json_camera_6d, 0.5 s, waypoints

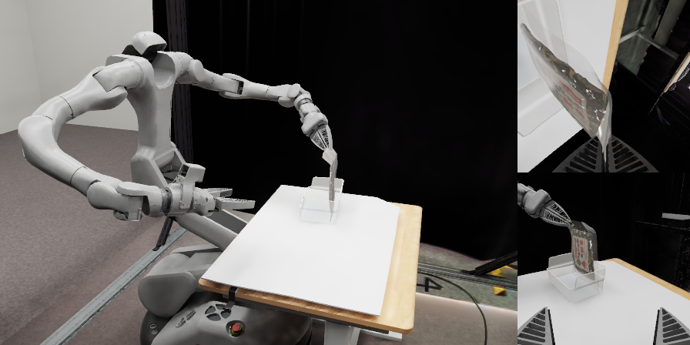R -56 74 1324, 76 2 65, 62 28 -74, 99. L 258 -87 1701, 26 71 -66, 71 -60 -37, 2. Camera 737, 0 -94 -34
{"right": {"position": [-0.056, 0.074, 1.324], "rotation": [0.195, -0.961, -0.197, 0.619, 0.276, -0.735], "gripper": 0.099}, "left": {"position": [0.258, -0.087, 1.701], "rotation": [0.655, 0.372, 0.657, 0.709, -0.603, -0.366], "gripper": 0.002}}

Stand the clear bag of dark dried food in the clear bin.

{"right": {"position": [-0.056, 0.074, 1.324], "rotation": [0.196, -0.961, -0.197, 0.619, 0.276, -0.735], "gripper": 0.100}, "left": {"position": [0.281, -0.085, 1.696], "rotation": [0.634, 0.388, 0.669, 0.735, -0.572, -0.364], "gripper": 0.000}}
